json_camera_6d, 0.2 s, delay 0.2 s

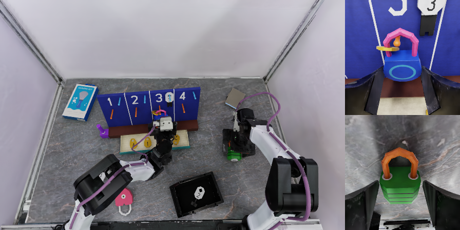R 276 170 880, 0 38 92, 100 8 -3, 80. L -48 22 867, -10 -87 48, 99 -7 8, 62. Camera 877, 1 -47 -88
{"right": {"position": [0.276, 0.170, 0.880], "rotation": [0.085, -0.920, 0.381, 0.996, 0.079, -0.032], "gripper": 0.080}, "left": {"position": [-0.048, 0.022, 0.867], "rotation": [0.038, -0.486, -0.873, 0.995, -0.067, 0.080], "gripper": 0.062}}

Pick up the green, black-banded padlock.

{"right": {"position": [0.276, 0.170, 0.880], "rotation": [0.085, -0.920, 0.381, 0.996, 0.079, -0.032], "gripper": 0.080}, "left": {"position": [-0.051, 0.023, 0.869], "rotation": [0.047, -0.492, -0.869, 0.994, -0.059, 0.088], "gripper": 0.083}}
